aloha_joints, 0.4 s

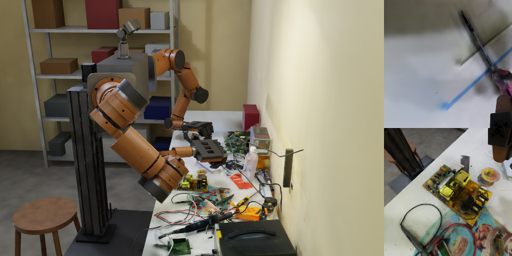R joints 134 -80 -10 85 -46 -74 -48, 319 -20 135, -31 45 -84, -94 0 34, 69, tips -95 -70 152, -116 -140 154, -92 -160 152, -37 -90 43, -19 -109 35. L joints -96 -58 22 58 -95 111 -163, 259 399 35, 8 -37 -92, 99 10 5, 42, tips -96 76 147, -98 119 154, -73 135 149, -37 90 42, -18 109 35. Camera 435 -1776 951, -10 93 -34, 99 11 0
[-1.668, -1.015, 0.376, 1.015, -1.655, 1.937, -2.838, 0.28, -0.096, 0.076, 0.147, -0.098, 0.119, 0.154, -0.073, 0.135, 0.149, -0.037, 0.090, 0.042, -0.018, 0.109, 0.035, 2.341, -1.399, -0.178, 1.482, -0.807, -1.296, -0.831, 0.46, -0.095, -0.070, 0.152, -0.116, -0.140, 0.154, -0.092, -0.160, 0.152, -0.037, -0.090, 0.043, -0.019, -0.109, 0.035]

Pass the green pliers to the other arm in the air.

[-1.687, -0.982, 0.397, 1.090, -1.645, 1.950, -2.795, 0.27, -0.096, 0.076, 0.147, -0.097, 0.118, 0.153, -0.072, 0.134, 0.149, -0.037, 0.091, 0.042, -0.019, 0.109, 0.034, 2.341, -1.399, -0.178, 1.482, -0.807, -1.296, -0.831, 0.45, -0.095, -0.070, 0.152, -0.116, -0.140, 0.154, -0.092, -0.160, 0.152, -0.037, -0.090, 0.043, -0.019, -0.109, 0.035]
